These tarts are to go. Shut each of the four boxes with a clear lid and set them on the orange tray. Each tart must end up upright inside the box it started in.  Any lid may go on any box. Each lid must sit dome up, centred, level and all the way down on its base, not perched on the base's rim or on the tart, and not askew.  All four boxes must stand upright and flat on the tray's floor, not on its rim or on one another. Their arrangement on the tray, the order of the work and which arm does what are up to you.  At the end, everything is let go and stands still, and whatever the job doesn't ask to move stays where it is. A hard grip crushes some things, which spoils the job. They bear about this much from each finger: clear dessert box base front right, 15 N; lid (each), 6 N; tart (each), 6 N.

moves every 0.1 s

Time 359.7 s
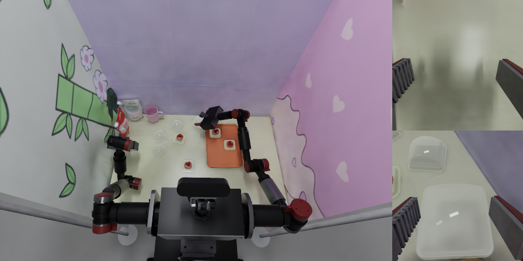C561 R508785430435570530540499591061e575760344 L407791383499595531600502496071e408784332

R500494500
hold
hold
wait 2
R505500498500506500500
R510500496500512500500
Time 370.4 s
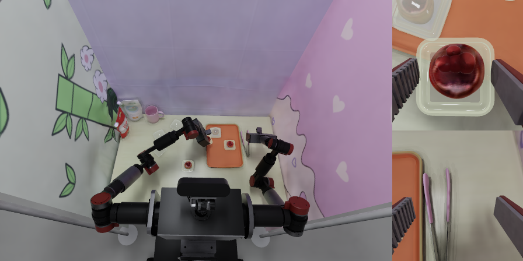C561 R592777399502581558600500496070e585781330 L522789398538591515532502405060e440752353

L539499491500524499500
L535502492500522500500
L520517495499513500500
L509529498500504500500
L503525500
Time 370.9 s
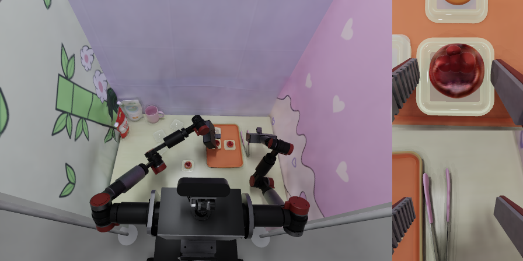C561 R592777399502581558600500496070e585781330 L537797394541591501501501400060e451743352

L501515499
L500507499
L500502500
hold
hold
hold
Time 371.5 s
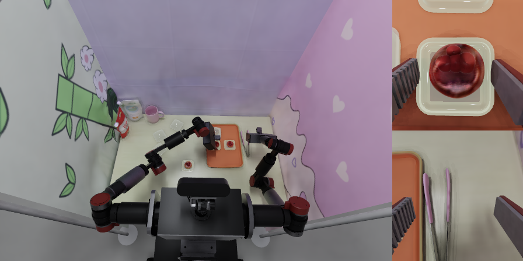C561 R592777399502581558600500496070e585781330 L537800394541591501501501400060e451745351

L500500500500501499514
L500500500500501500510
L500490500500500500505
L500479499
L496468497
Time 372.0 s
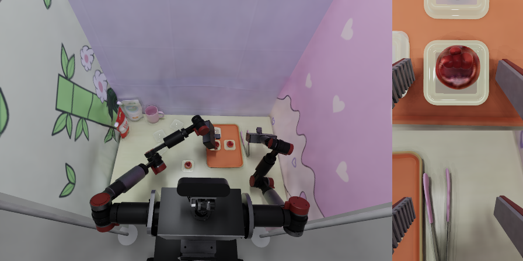C561 R592777399502581558600500496070e585781330 L536796394541591501501501400070e451743352

L492462494
L475474479
L458491467500501500500
L450501460
L448502459499502500500
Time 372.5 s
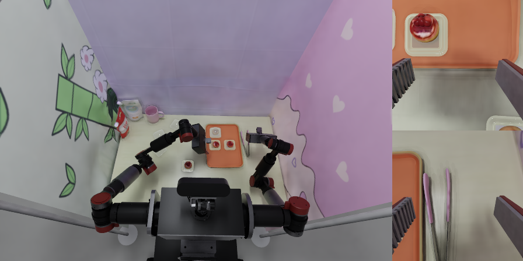C561 R592777399502581558600500496070e585781330 L519784379542591501499502400070e435755353

L447503458
L448503460500501501500e469533486
L453506463e474531484
L461509468500501500500
L477515482
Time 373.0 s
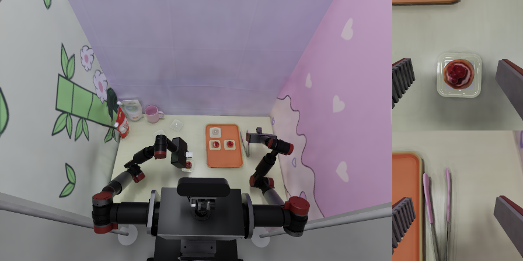C561 R592777399502581558600500496070e585781330 L496786361542591501498502400070e419770347

L492521494
L498513498
L499503499
hold
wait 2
L503503503500502500500
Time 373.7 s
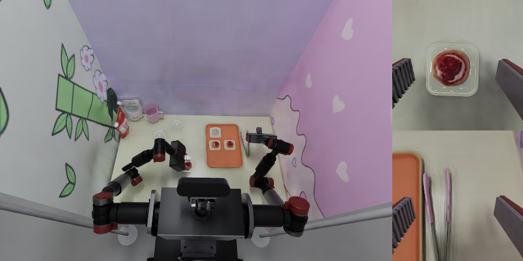C561 R592777399502581558600500496070e585781330 L494791359541591500497501400070e416774344

L506507505
L504516503
L501523501
L500520499e502514486
L500514499e505513487
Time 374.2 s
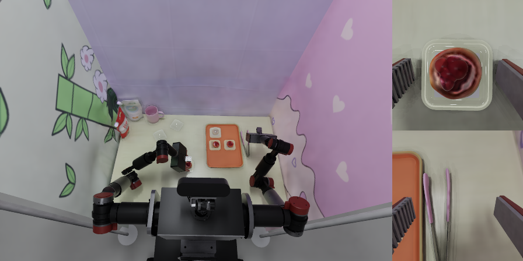C561 R592777399502581558600500496070e585781330 L495800360541591500495502400070e415778340

L500507500
L500502500
hold
hold
L500500500500501500488
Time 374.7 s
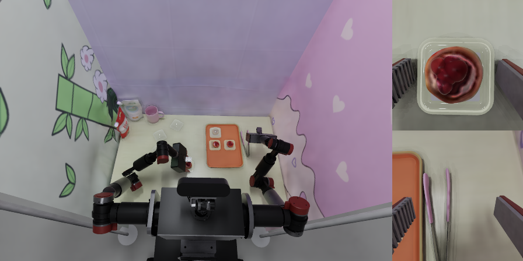C561 R592777399502581558600500496070e585781330 L495801360541591499495501400067e416779339

L500500500500501500488
L500500500500500500494
hold
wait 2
L500488500
L500476500
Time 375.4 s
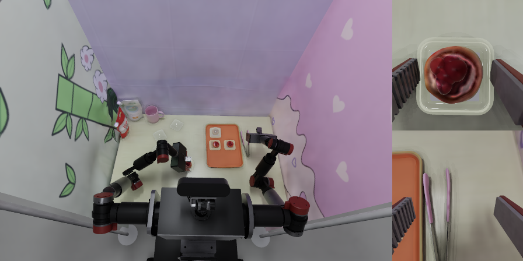C561 R592777399502581558600500496070e585781330 L495798360541591499495501400060e417778340

L501472501
L501472501
L500484500
L500496500
hold
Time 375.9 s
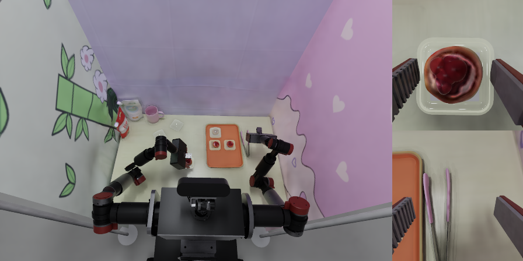C561 R592777399502581558600500496070e585781330 L495789361541591499495502400060e421773344

hold
L509500503
L519499505
L538498511500499500500
L552498516500498500500
L558498517500498500500
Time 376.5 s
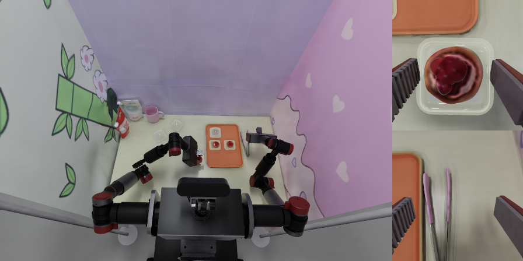C561 R592777399502581558600500496070e585781330 L513789366541591499498501400060e433767346

L560496517500498500500
L555500516e544479496
L549503514501498500500e539481494
L530516507
L512529503
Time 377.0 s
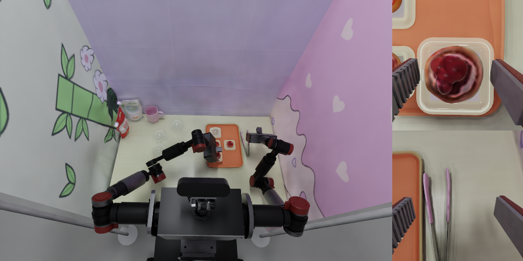C561 R592777399502581558600500496070e585781330 L537793372542591502500502400060e450759345

L503526501
L500516500
L500507500
L500502500e502504496
Le503503497
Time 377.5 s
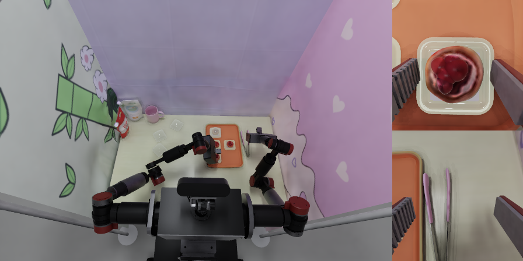C561 R592777399502581558600500496070e585781330 L537800373541591502501502400060e449762343

hold
hold
hold
L500500500500500500510
L500500500500500500510
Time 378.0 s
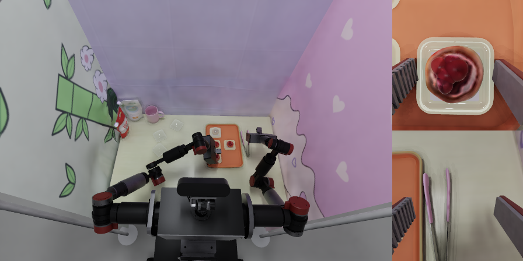C561 R592777399502581558600500496070e585781330 L537800372541591502501502400067e450762343

L500490500500500500505
L500480500
L495468501500499499500
L490463501500498500500
L471476505500492500500
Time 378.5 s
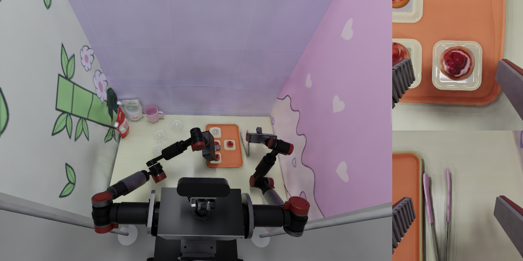C561 R592777399502581558600500496070e585781330 L533786373541591503504501400070e449759345

L452490507500487500500
L441500509500485500500
L440502509500485500500
L441501509500485500500
L440502509500485501500
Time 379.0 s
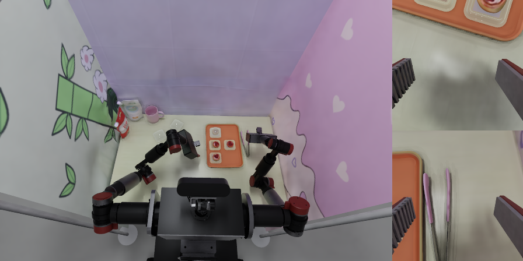C561 R592777399502581558600500496070e585781330 L503785378539591514531501405070e433769345

L441501508500485500500
L441500508500485500500
L441500509500485500500
L441501509500485500500
L441501509500485500500
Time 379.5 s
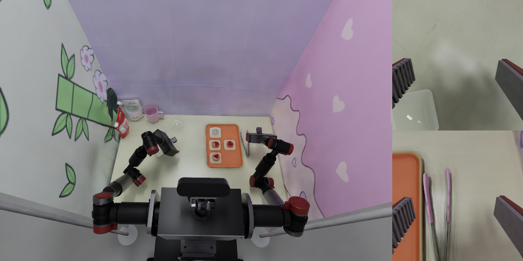C561 R592777399502581558600500496070e585781330 L471785383533591525557501418070e416776341

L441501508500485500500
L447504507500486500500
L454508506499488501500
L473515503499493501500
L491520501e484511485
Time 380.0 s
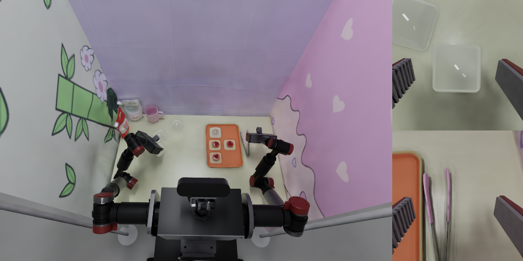C561 R592777399502581558600500496070e585781330 L449789386527591530572502431070e404780336

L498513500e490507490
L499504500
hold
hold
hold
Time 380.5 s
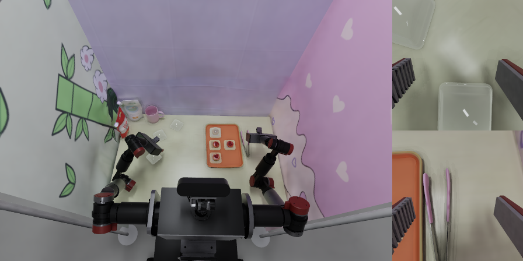C561 R592777399502581558600500496070e585781330 L449791386527591530572501430070e402781334

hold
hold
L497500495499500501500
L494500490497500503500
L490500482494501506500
